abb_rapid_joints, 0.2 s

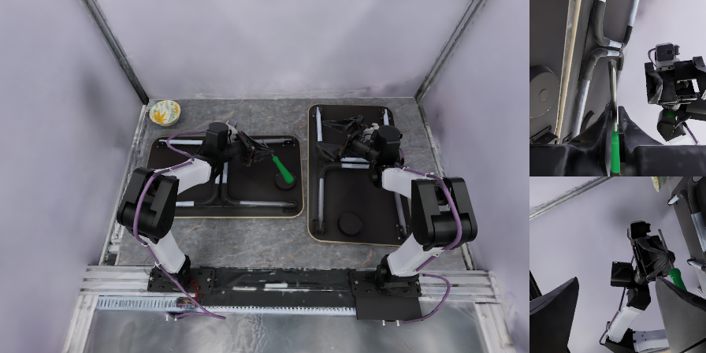R joints 4 97 45 42 -44 104, 409 -130 215, 65 75 -12, -35 16 -92, 73. L joints -19 101 54 19 34 -74, 387 43 150, 50 -77 -38, 23 -31 92, 5. Camera -134 17 944, 47 4 -88, 2 -100 -3
T_ROB_R: MoveAbsJ [4.0,96.9,44.8,41.6,-43.8,104.0], vmax, fine, tool0;
T_ROB_R: g_MoveTo 73.2;
T_ROB_L: MoveAbsJ [-18.7,101.1,54.3,18.8,34.5,-73.7], vmax, fine, tool0;
T_ROB_L: g_MoveTo 4.7;

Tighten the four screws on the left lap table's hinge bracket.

T_ROB_R: g_MoveTo 71.7;
T_ROB_L: MoveAbsJ [-23.2,103.5,48.0,52.0,13.2,-88.5], vmax, fine, tool0;
T_ROB_L: g_MoveTo 0.0;
